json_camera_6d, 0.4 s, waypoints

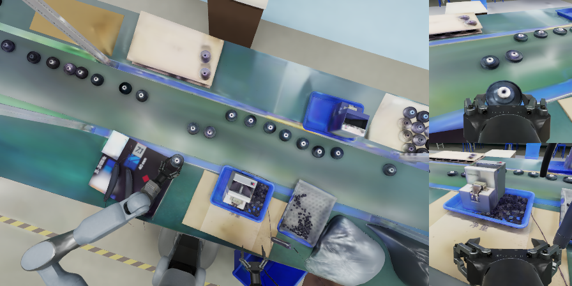R 207 557 959, 2 -79 62, 100 4 1, 103. L -212 101 991, 45 -59 67, 81 58 -3, 73. Camera 1082, 0 -5 -100
{"right": {"position": [0.207, 0.557, 0.959], "rotation": [0.033, -0.617, -0.786, 0.999, 0.038, 0.013], "gripper": 0.103}, "left": {"position": [-0.212, 0.101, 0.991], "rotation": [0.375, -0.559, -0.740, 0.813, 0.582, -0.027], "gripper": 0.073}}

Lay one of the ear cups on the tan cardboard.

{"right": {"position": [0.207, 0.557, 0.959], "rotation": [0.033, -0.617, -0.786, 0.999, 0.038, 0.013], "gripper": 0.103}, "left": {"position": [-0.174, 0.216, 0.984], "rotation": [0.487, -0.455, -0.745, 0.649, 0.760, -0.040], "gripper": 0.033}}
